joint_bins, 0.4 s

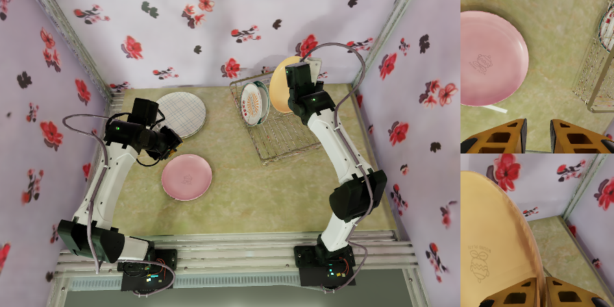R joints 18 103 106 -42 41 13, 490 -262 318, 76 -44 -48, -37 -90 23, 5. L joints -15 84 89 -70 16 -54, 311 182 248, 33 -35 -88, 52 -71 48, 18. Camera -109 6 982, 47 0 -88, -2 -100 -2

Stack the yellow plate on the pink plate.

134 119 121 111 111 166 0 98 137 154 127 110 93 51
